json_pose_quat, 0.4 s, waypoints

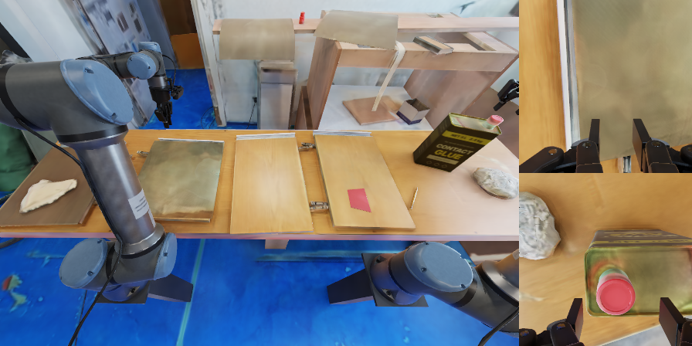R 503 -893 320, 1 1 -100, 36 93 1, 62. L 618 440 151, -26 6 -96, -97 1 26, 28. Camera -113 2 761, 59 1 -81, 1 -100 0
{"right": {"position": [0.503, -0.893, 0.320], "rotation": [0.003, 0.182, 0.983, 0.004], "gripper": 0.062}, "left": {"position": [0.618, 0.440, 0.151], "rotation": [0.074, 0.695, -0.706, -0.112], "gripper": 0.028}}

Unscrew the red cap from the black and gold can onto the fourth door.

{"right": {"position": [0.505, -0.898, 0.274], "gripper": 0.063}, "left": {"rotation": [0.074, 0.696, -0.706, -0.112], "gripper": 0.027}}
